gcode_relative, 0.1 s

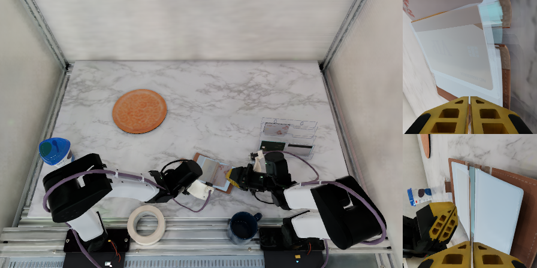R 199 -113 38, 33 83 -46, -19 -42 -89, 0. L 225 3 18, 58 -36 -73, -59 42 -69, 0. Camera -164 -6 944, 51 -2 -86, -1 -100 1

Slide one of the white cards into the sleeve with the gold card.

T1 G91 G1 X0.0 Y0.0 Z0.0 A0.1 B-0.3 C0.0 S0.0
T2 G91 G1 X0.0 Y0.0 Z0.0 A0.0 B0.0 C0.0 S0.1
